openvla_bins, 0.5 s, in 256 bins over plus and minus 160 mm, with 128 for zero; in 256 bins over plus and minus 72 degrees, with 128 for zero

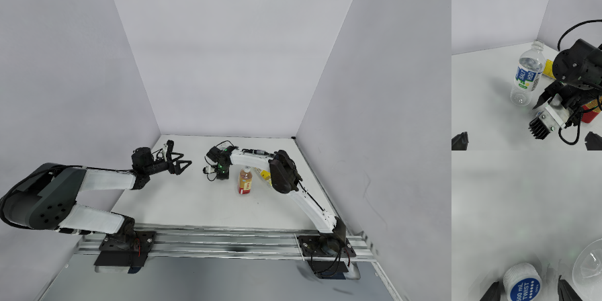R -22 145 828, -10 48 87, 2 -87 49, 47. L -208 41 696, 79 -25 56, 61 32 -73, 102. Camera 676, 1 -75 -66

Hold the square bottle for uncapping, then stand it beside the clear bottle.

135 110 104 127 128 125 119 172 152 129 132 138 140 254
